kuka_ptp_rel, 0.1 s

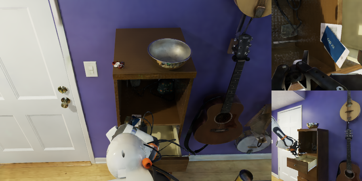R joints -9 -16 16 -150 -146 160 64, 532 46 264, 89 -13 -44, -45 -2 -89, 87. Camera -207 2 1199, 74 2 -68, 3 -100 0

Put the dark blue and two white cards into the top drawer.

PTP_REL {A1 -0.01, A2 0.11, A3 0.09, A4 -0.10, A5 -0.30, A6 -0.22, A7 -0.37}
